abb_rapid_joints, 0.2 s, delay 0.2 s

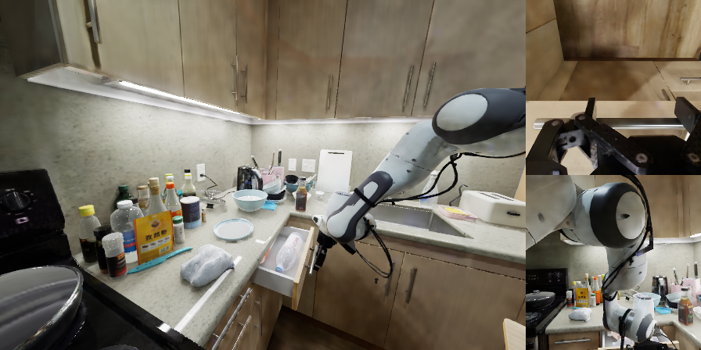R joints -36 50 17 -110 -15 167 -37, 614 -169 -97, 20 8 -98, -45 89 -2, 87. Camera 268 438 434, 76 -62 -21, -63 -77 3
MoveAbsJ [-35.6,49.7,17.0,-110.4,-14.6,167.4,-37.4], vmax, fine, tool0;
g_MoveTo 87.2;

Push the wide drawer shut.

MoveAbsJ [-36.7,60.0,23.8,-98.5,-12.9,170.0,-40.1], vmax, fine, tool0;
g_MoveTo 87.4;
